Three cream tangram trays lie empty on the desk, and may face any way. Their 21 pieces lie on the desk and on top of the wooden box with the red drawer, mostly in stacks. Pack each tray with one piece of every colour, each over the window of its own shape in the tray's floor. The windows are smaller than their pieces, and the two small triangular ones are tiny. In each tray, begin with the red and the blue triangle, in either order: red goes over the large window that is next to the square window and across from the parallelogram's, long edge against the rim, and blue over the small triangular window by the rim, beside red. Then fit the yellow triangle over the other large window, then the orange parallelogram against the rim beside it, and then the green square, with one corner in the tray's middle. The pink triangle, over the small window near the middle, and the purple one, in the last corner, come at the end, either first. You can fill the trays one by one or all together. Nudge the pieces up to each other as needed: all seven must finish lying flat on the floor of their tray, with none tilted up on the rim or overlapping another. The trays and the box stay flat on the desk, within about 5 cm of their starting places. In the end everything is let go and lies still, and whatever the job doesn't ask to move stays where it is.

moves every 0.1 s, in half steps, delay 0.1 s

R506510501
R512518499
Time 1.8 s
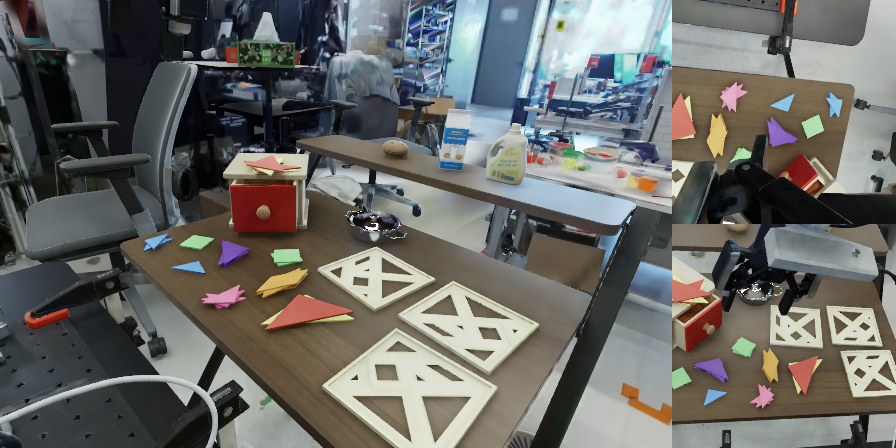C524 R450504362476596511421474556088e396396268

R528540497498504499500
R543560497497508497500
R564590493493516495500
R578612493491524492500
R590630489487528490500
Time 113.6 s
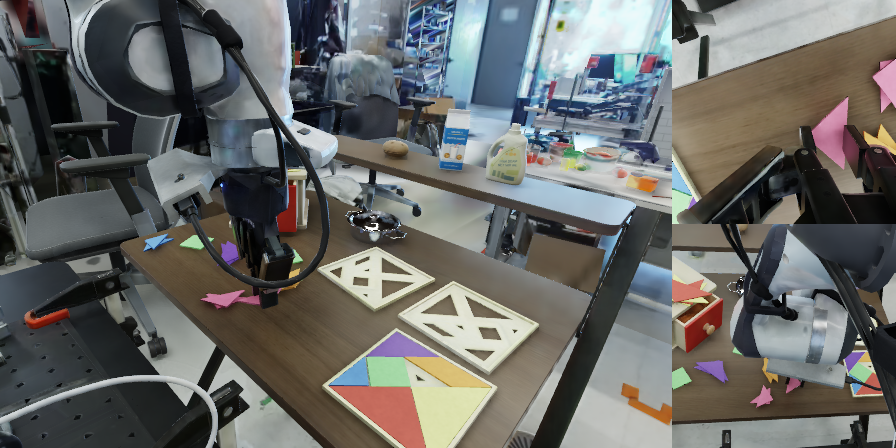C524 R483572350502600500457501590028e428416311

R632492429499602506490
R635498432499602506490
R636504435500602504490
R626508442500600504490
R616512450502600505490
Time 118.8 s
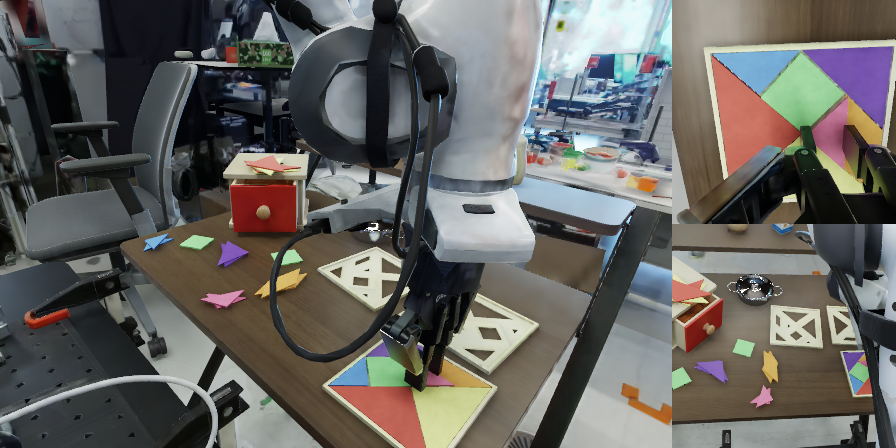C524 R526578327500600500571500571028e445431315

R500500500500500500508
R500500500500500500508
hold
hold
hold
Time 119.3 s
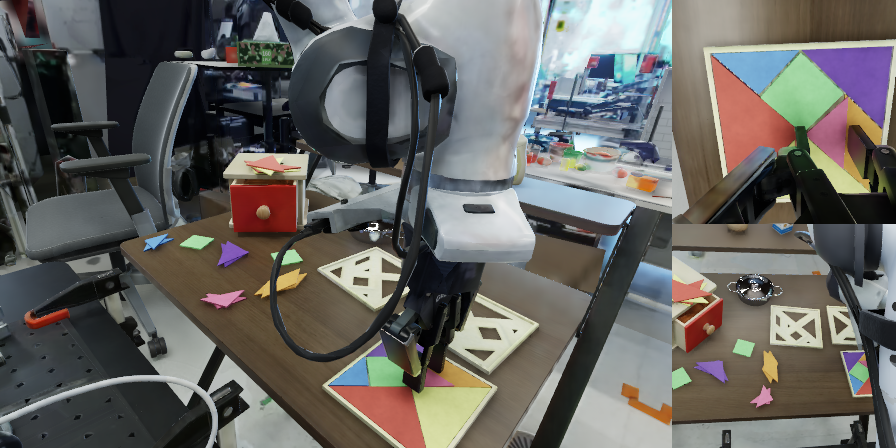C524 R526578327500600500570500571036e445431315

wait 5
R500500500500500500484
R500500500500500500484
R500500500500500500487
hold
hold
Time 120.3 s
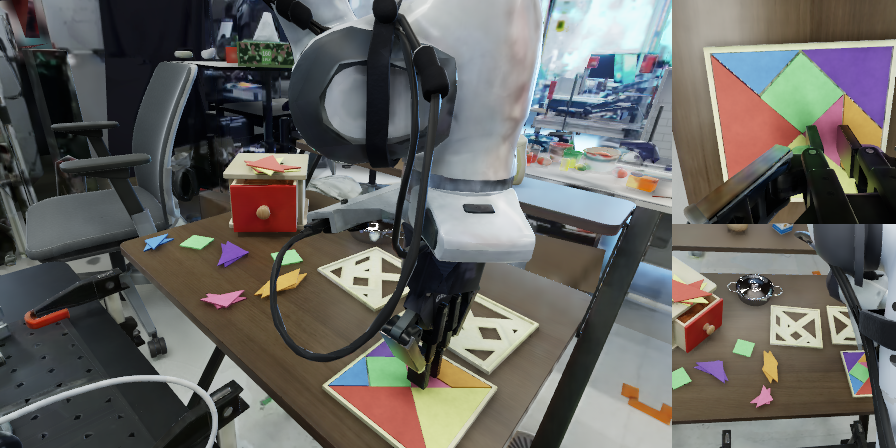C524 R526578327500600500571500571019e445431315

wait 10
R500488500
R499478502
R489458515500502500540
R478440530500504500540
R456426561499508502540
R432420586498512504539
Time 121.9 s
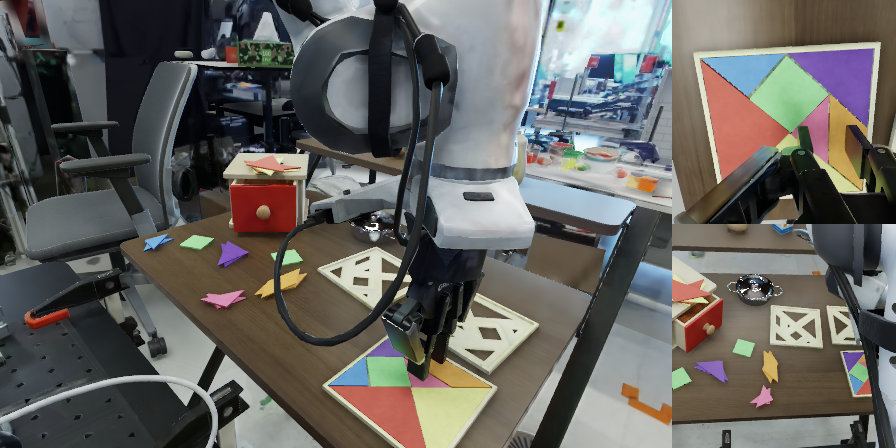C524 R527575330501600501572498569036e443430315

R408422606498514505530
R394426611498514505521
R389430609497516507512
R391432603495516507500
R396432598495516507500
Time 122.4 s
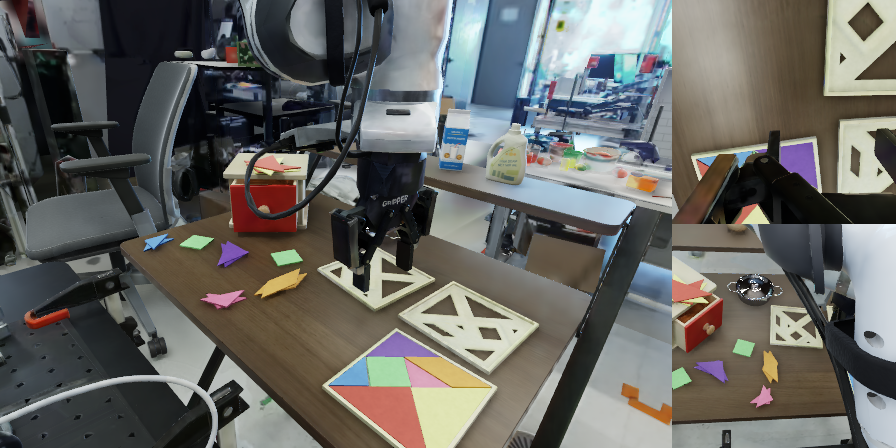C524 R516564355502600502578497562071e431424319

R400432598495516507500
R402432599496518505500
R407430601496518505500
R410432605494518504500
R414432606494516504500
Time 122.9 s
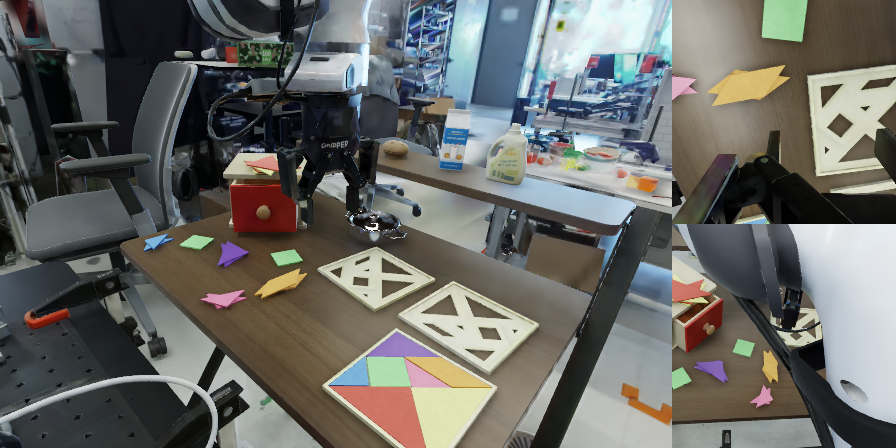C524 R499554378502600503585497553071e419421322

R416436607494516504500
R418440608494516504500
R419452609492518503500
R422462612490518502500
R428480608490518502500
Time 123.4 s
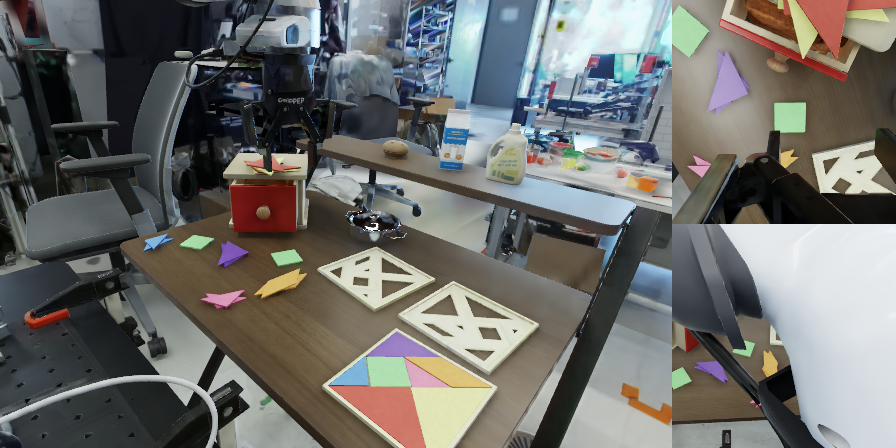C524 R483544403500600504590498543071e411421326

R434494606489516500500
R446508592489514500500
R454514580490512498500
R469518556492510499500
R479520537491506500500
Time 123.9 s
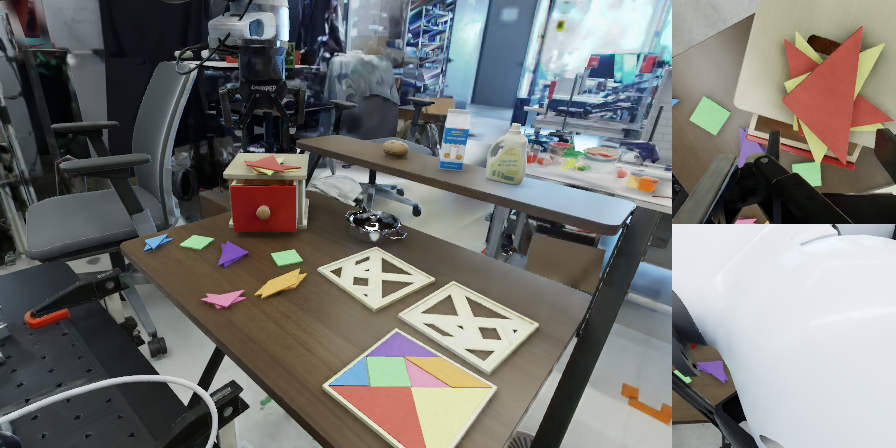C524 R471543422500600503594499535071e407427332

R488524517493504501500
R493524506495502502500
R496522500495502502500
R496518500
R496512500
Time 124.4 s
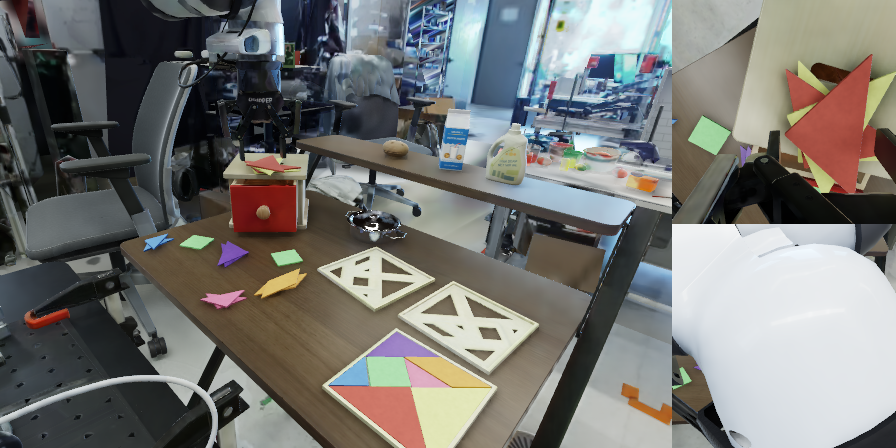C524 R469549426501600501594499533071e406432336

R497508501
R497504503
R497500503
R498496504
R498496504
